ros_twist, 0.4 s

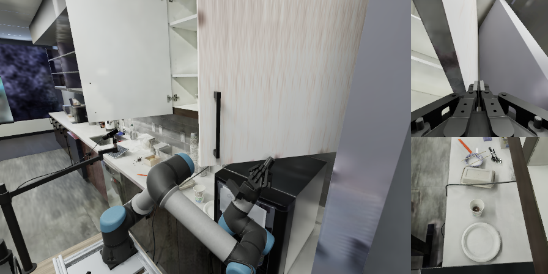R 372 -571 599, 46 -28 84, -51 -86 -1, 1. Camera -248 -848 890, 69 66 -29, 69 -72 0

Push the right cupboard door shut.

twist: {linear: {x: 0.036, y: 0.043, z: 0.000}, angular: {x: 0.05, y: 0.11, z: 0.22}}
gripper: {position: 0.000}
